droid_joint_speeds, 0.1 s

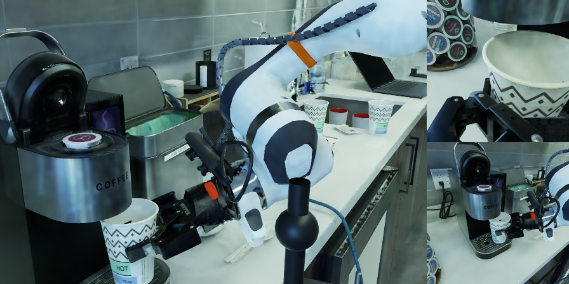R joints 26 26 6 -110 140 147 24, 626 443 129, 56 77 -31, 81 -59 -2, 76. Camera 165 862 486, 55 -77 -31, -81 -58 0

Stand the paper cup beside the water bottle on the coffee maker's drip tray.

[0.04, 0.20, 0.00, 0.27, -0.04, 0.00, 0.02, 0.13]
